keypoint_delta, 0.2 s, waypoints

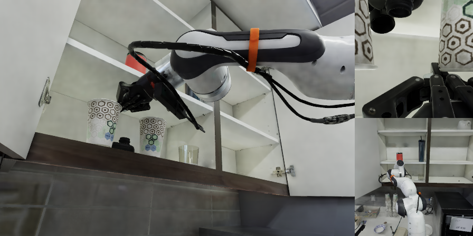R -188 -241 521, -81 43 40, -46 -3 -89, 4. Camera 542, -2 -40 92, 100 -4 0

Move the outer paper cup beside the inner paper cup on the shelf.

R500500500511501521489499479
